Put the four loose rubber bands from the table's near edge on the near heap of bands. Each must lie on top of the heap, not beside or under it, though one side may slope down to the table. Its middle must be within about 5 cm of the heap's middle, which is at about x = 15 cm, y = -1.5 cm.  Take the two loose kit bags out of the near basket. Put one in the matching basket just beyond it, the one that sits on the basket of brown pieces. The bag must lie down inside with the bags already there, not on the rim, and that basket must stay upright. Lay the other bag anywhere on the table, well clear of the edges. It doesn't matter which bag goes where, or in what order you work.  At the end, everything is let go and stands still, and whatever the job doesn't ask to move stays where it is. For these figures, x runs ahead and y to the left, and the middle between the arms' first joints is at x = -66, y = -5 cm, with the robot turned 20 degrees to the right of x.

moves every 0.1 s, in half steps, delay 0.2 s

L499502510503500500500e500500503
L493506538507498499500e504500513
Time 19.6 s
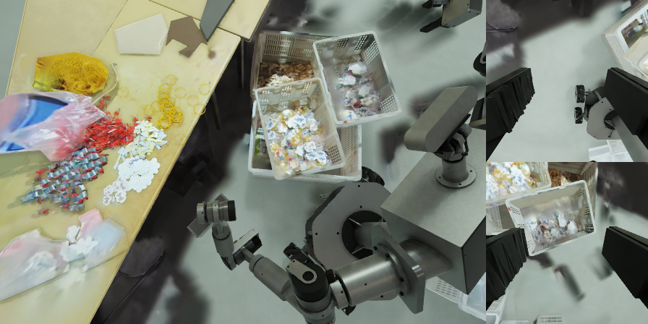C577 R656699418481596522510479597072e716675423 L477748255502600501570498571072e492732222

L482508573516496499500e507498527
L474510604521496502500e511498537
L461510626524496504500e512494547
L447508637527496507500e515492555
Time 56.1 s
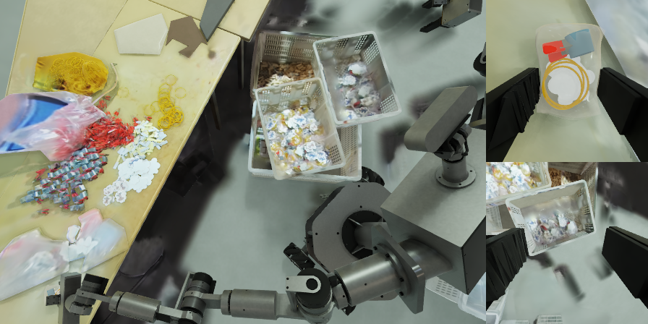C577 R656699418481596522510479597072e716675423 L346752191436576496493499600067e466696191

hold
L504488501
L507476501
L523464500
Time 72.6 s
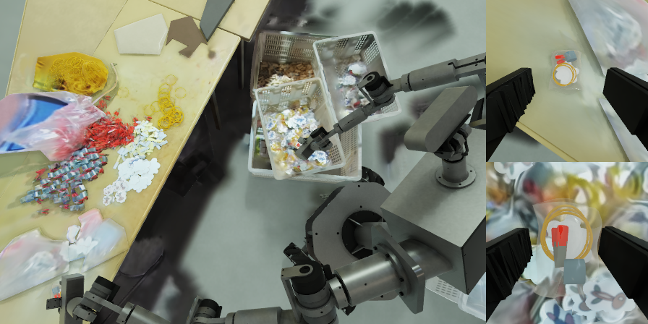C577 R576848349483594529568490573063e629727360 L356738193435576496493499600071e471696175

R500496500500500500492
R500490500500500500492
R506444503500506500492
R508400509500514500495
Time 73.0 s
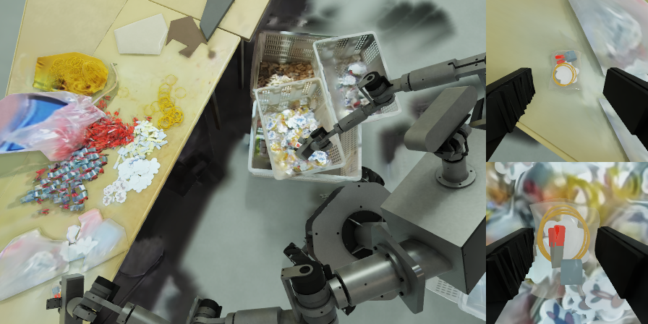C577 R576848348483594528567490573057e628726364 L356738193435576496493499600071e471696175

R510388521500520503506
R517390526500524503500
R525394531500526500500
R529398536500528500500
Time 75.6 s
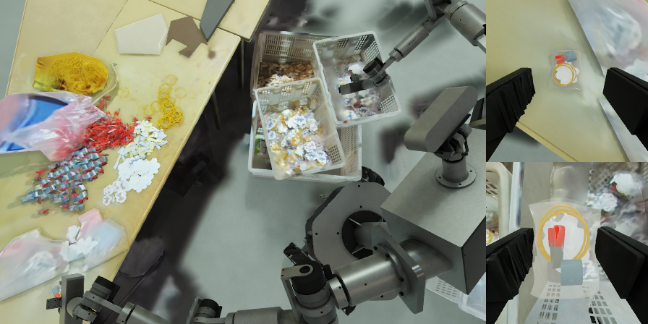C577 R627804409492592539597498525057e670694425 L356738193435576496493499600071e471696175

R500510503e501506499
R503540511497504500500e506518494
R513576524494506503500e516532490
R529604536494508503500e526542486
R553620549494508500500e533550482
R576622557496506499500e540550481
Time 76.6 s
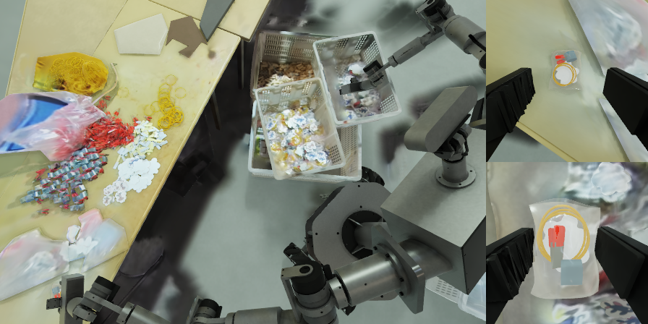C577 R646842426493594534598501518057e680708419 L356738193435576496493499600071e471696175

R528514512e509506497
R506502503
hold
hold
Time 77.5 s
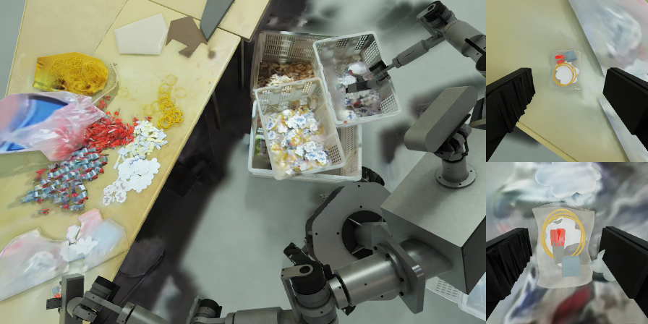C577 R654847429495594535598499518070e684710418 L356738193435576496493499600071e471696175

R501488496
R501472493
R503438489
R503408486
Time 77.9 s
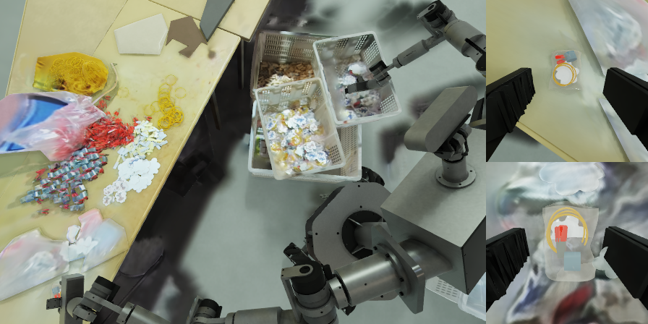C577 R654844428494594534598499519071e685707419 L356738193435576496493499600071e471696175

R502396484
R503396483
R503442492
R500486500
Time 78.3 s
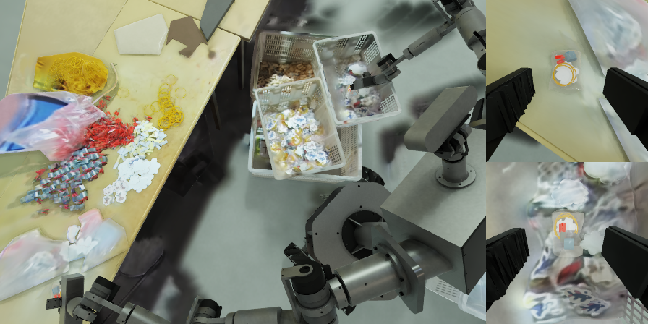C577 R654824424494594534598499519071e689697424 L356738193435576496493499600071e471696175

hold
hold
hold
hold
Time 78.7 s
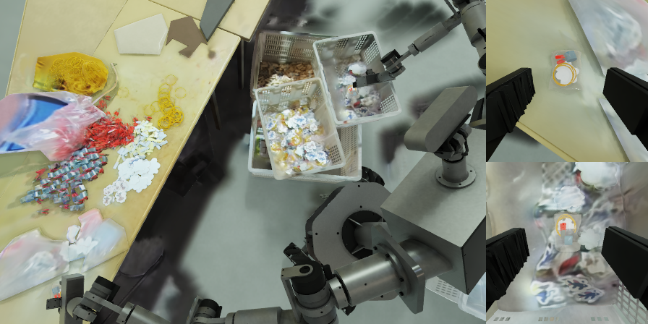C577 R654821424494594534598499519071e691692425 L356738193435576496493499600071e471696175

hold
hold
hold
hold
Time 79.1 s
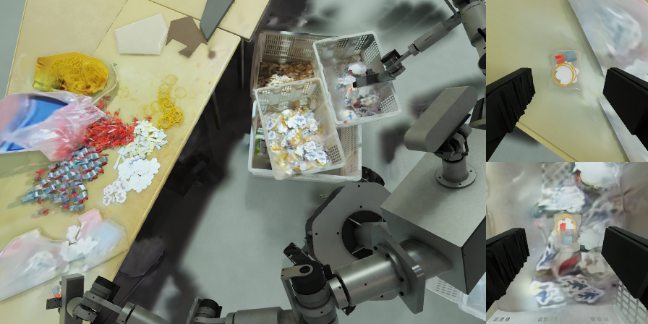C577 R654822424494594534598499519071e691692425 L356738193435576496493499600071e471696175

hold
hold
hold
hold
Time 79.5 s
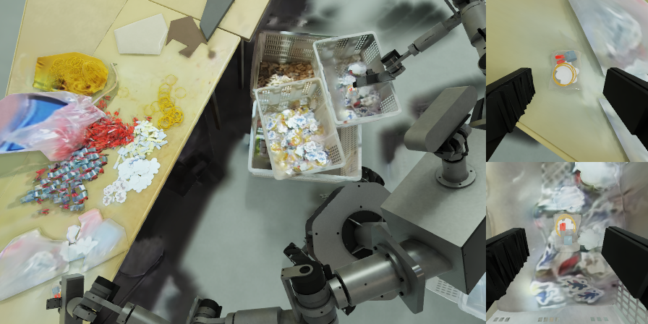C577 R654822424494594534598499519071e691692425 L356738193435576496493499600071e471696175

done
